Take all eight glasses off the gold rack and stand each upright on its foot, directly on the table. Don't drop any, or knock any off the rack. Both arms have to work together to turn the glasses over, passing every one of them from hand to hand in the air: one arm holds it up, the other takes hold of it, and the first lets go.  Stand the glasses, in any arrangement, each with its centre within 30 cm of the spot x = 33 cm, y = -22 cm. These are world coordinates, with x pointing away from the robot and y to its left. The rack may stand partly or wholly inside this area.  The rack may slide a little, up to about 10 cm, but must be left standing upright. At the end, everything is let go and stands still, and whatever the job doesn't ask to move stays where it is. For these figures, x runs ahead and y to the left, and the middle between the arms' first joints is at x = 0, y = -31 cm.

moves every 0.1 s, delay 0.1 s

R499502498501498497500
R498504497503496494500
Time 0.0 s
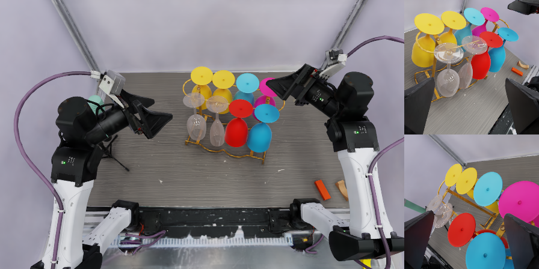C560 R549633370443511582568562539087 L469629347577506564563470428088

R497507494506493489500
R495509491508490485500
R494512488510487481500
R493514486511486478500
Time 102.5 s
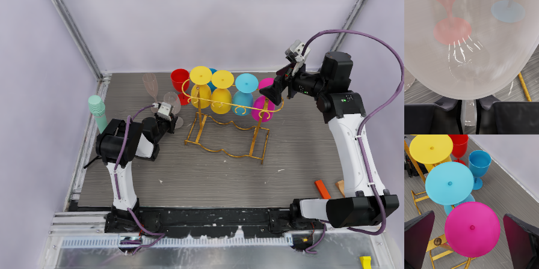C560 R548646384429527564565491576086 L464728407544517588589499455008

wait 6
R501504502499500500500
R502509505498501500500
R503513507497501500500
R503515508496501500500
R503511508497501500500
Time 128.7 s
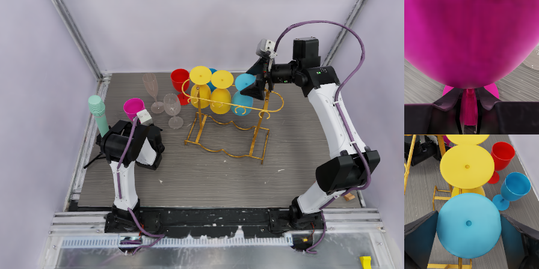C560 R529653388409531529527490596075 L424731398448514584585502553009

R500500500500500500460
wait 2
R497486498504499501490
R494473496508498502490
R497473501508499502490
R501478506507500501490
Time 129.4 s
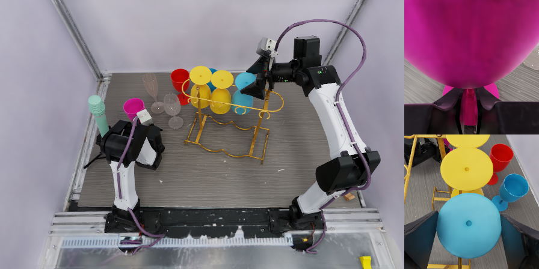C560 R529649388409529530527486595075 L424731398448514584585502553009

R502488508504501501490
R502495510
R502497510502501501490
R502495510
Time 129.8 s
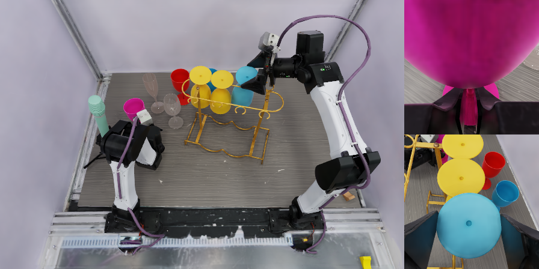C560 R529646390409528531527484595075 L424730398448514584585502553009

R502495509
R501495510502501501490
R501496511
R500496508
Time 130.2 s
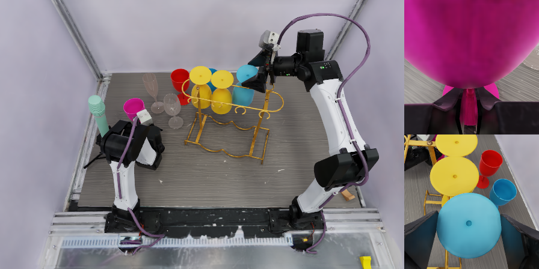C560 R530647393410528532528484595075 L424730398448514584585502553009

R500495506
R500494503
R500493503
R500494503
R500493503
R500494503
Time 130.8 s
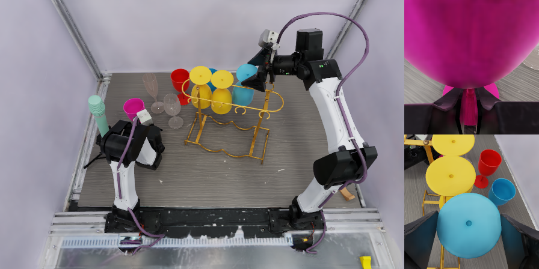C560 R530647393410528532528484595075 L424730398448514584585502553009

R500495502
R499497502
hold
hold
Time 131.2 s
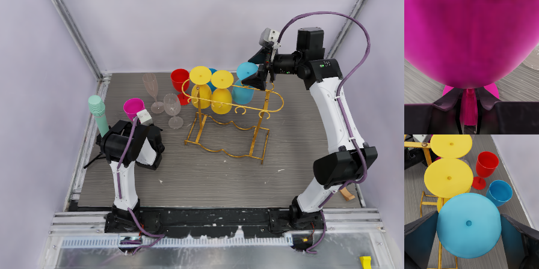C560 R530646394410527533529482594075 L424730398448514584585502553009

hold
hold
hold
hold
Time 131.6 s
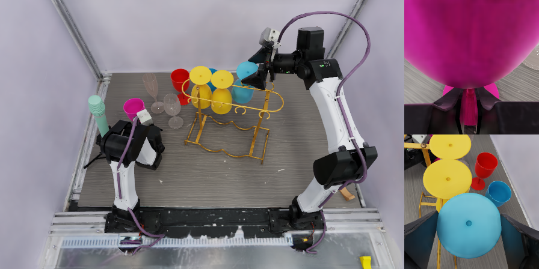C560 R530646394409527533529482594075 L424730398448514584585502553009

R501501502 L500500500500500500538
R501501506 L500500500500500500538
R503499512501501500490 L501498498500500500532
R505496517502502500490 L502498497
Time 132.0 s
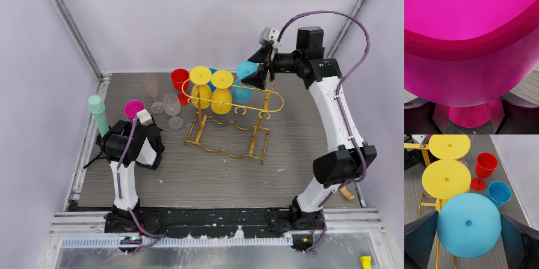C560 R530646396409527533529483594075 L424730399448513584585501553045

R505491516505501500490 L505493491
R503486514509500500490 L507488486
R500481509513498500490 L512486475
R497477505517497500490 L515490464496499501500
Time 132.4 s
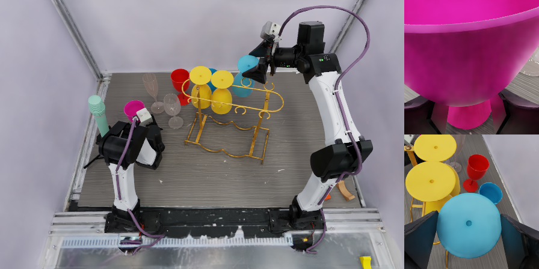C560 R531643401410525535530479593075 L427724398449510586586498551045

R495472501521495499490 L515497458493498501500
R493469499524494499490 L513500456491497501500
R490465493527492499490 L511499457490500498500
R489463490529492499490 L509497456490504495500
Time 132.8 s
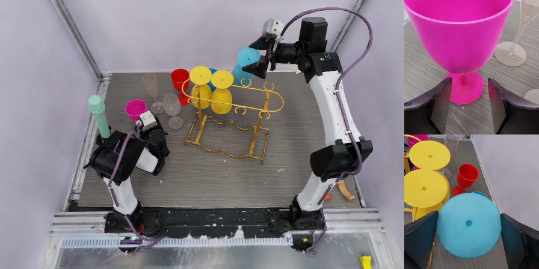C560 R530638402408519535526464589075 L435717389452510587587494548045

R486461482531491499490 L509495458490509491500
R483459475533490499490 L511496461489512488500
R481459468534489499490 L514499464488516487500
R480459464534488500490 L517504464486519487500
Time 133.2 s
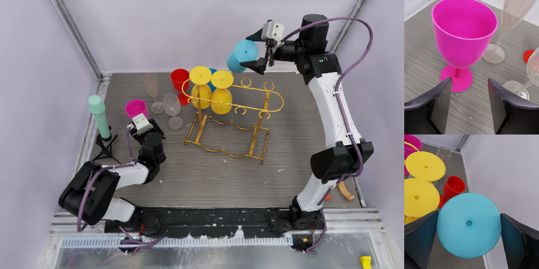C560 R526630400405511530519443580075 L438702380462511592589477539045

R485468471527491500490 L513520471484515493500
R485474471525492500490 L514522471483516493500
R485478471524492500490 L515518473483516493500
R486483473520493500490 L513515475485514494500
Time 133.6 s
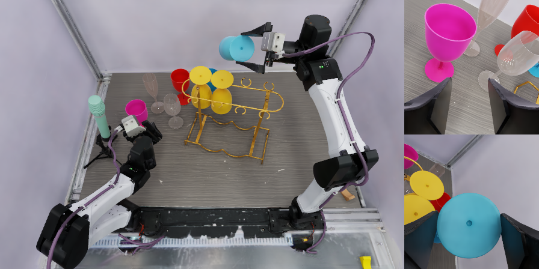C560 R522624393403505522512427567075 L442698373480519596591467526045

R484483469520493500490 L513497475489514491500
R484484466521493500490 L514488476490514489500
R484487466520493500490 L513489476489513490500
R483488464519492500490 L513490474487513490500
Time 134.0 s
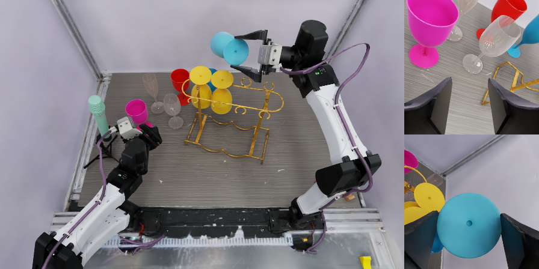C560 R516622386401502514506418556075 L446689367495520598588454514045

R484490465519493501490 L513491472486513491500
R483494465518493501490 L513489471485513490500
R482498464518493501490 L513488470485513490500
R482498464518493502490 L514486469485513489500
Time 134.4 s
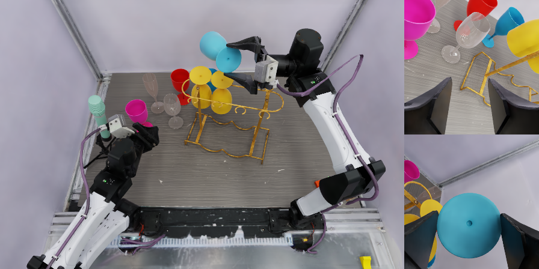C560 R510621377400500504502411545075 L450677359510523597583444504045

R482499464518493502490 L515485469485513489500
R482501463518493502490 L516484470486513489500
R481502463518493503490 L517483471486514488500
R482503464517494503490 L517484473486513488500
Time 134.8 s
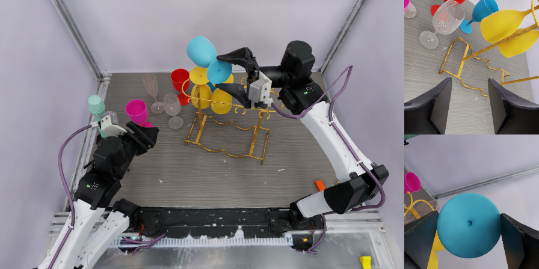C560 R504624366400499494499406534075 L454666351526526593575434498045

R482505465516494504490 L520481476487514487500
R482506465517495504490 L523480478487515487500
R485506469515496504490 L522485483487514488500
R484507468516496504490 L524484486487515487500
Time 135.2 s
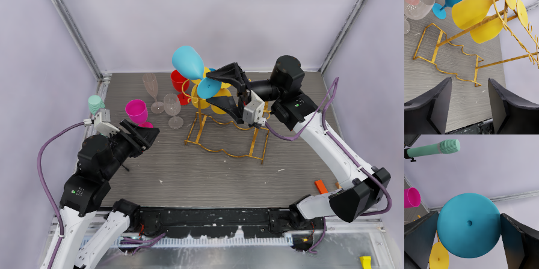C560 R497628355402499482497403523075 L459655344541524588564423492045

R484508469516496505490 L526481487487516486500
R486507475514498505490 L524484490489514488500
R486509475513498505490 L525482492490515487500
R487507477513499505490 L524483494490515486500
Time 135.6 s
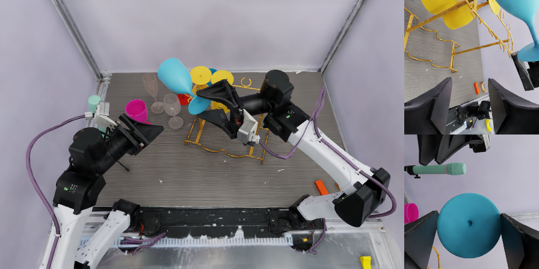C560 R492632346404498473498401513075 L465646340555522580552415488045

R490506479512500505490 L521485496490514488500
R491504481511500505490 L521484498491513488500
R494502486510502505490 L520485499493513489500
R495502488509502504490 L518486499494512489500
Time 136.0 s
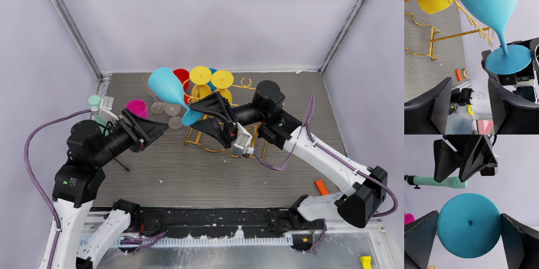C560 R488635340405498467500400505075 L470641339567520572540409489045

R496502489508502504490 L515487500495510491500
R498500492507503504490 L511489502496508493500
R498500493506503503490 L510490503497507494500
R499500494505503503490 L509492504497507495500
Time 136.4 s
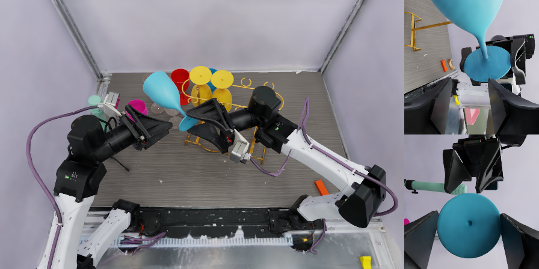C560 R486637337406498465502400501075 L473638337574517565532406488045

R498500493505503503490 L509494504497507495500
R498502493505503503490 L509494504496507495500
R498501493505503502490 L509494504497506495500
R500500495504504502490 L507496505497505496500
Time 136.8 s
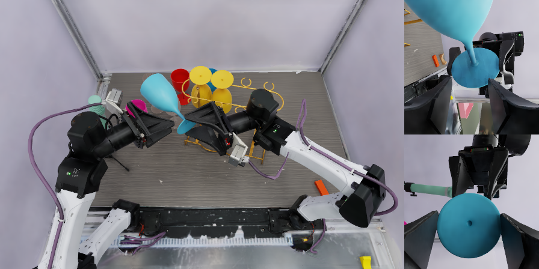C560 R485638335407498463503400499075 L475635337578514561526404488045

R501498498503504502490 L505498505498503498500
R502499499502504502490 L504500506497502499500
R502498499502504502490 L503502507
R502499499502504501490 L502503507
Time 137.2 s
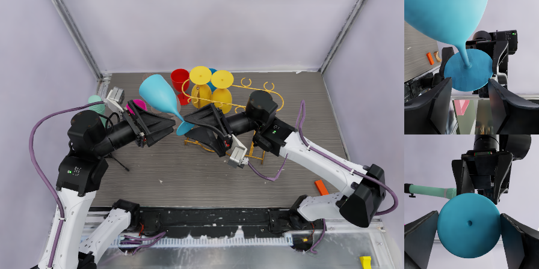C560 R484638334407497463504400497075 L476634337580512559524404488045

R502499499502504501490 L502503506
R502498499502504501490 L502502505
R501500500501503500490 L501501503
R499502502
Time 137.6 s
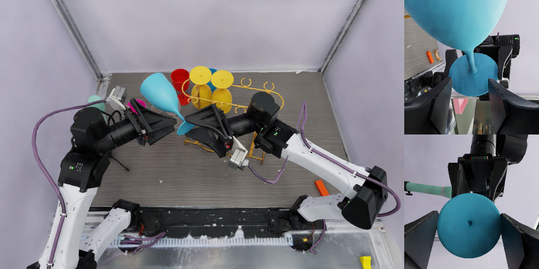C560 R485637333406496466506400494075 L477635338580514558524403490045

R499504502
R499505502
R499504501
R499503500
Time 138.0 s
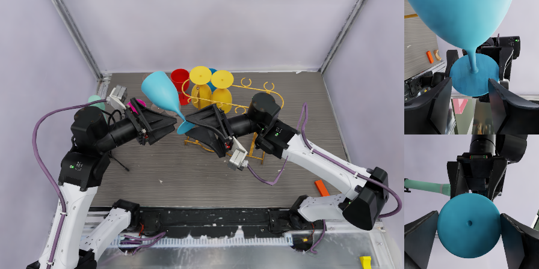C560 R485637334406497467505400494075 L477635338580514558524403490045

R499503500
hold
hold
hold
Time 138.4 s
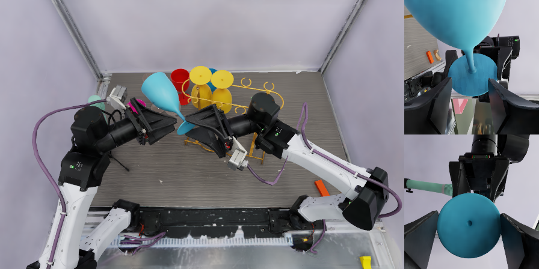C560 R485637334406497467505400495075 L477635338580514558524403490045

L504500506498499500500
L507500512496499499500
L510501516494498499500
L509503517494498499500
L509505515494498500500
L508503512495499500500
